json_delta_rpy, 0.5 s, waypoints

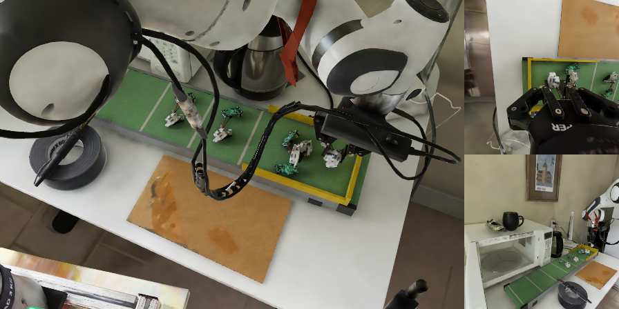R 418 -510 124, -8 13 -99, 12 99 12, 31. Camera -52 -413 818, 51 12 -85, 23 -97 0

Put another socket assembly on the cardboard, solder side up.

{"arm": {"position": {"x": 0.1, "y": -0.7, "z": 4.3}, "rotation": {"roll": -0.4, "pitch": 0.7, "yaw": 0.1}, "grip": 0.00}}
